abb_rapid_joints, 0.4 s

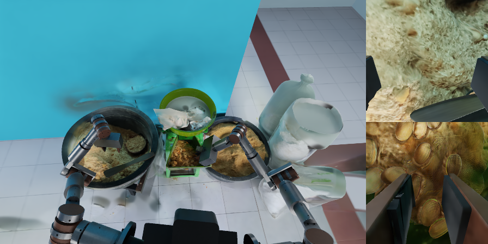R joints -37 80 60 -86 58 97 -24, 463 -25 630, 4 54 -84, 99 -15 -5, 22. L joints -126 -59 110 -115 -54 131 -54, 461 452 622, 0 1 -100, 2 -100 -1, 72. Camera -90 40 1741, 57 3 -82, 9 -100 3
T_ROB_R: MoveAbsJ [-37.2,79.7,59.5,-85.8,58.0,97.0,-23.8], vmax, fine, tool0;
T_ROB_R: g_MoveTo 22.2;
T_ROB_L: MoveAbsJ [-126.4,-58.9,109.7,-114.8,-54.1,130.9,-54.3], vmax, fine, tool0;
T_ROB_L: g_MoveTo 72.0;

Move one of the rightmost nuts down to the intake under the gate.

T_ROB_R: MoveAbsJ [-37.8,79.5,59.2,-85.8,57.6,96.5,-23.9], vmax, fine, tool0;
T_ROB_R: g_MoveTo 20.4;
